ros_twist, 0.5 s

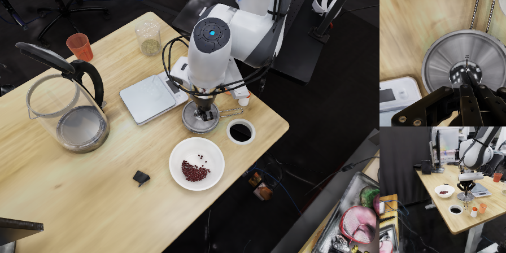R 514 25 51, -8 -6 -99, 68 72 -10, 4. Camera 866 188 715, -39 -22 -89, -50 87 0

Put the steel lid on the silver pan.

twist: {linear: {x: 0.001, y: 0.002, z: 0.001}, angular: {x: 0.00, y: 0.00, z: 0.00}}
gripper: {position: 0.000}
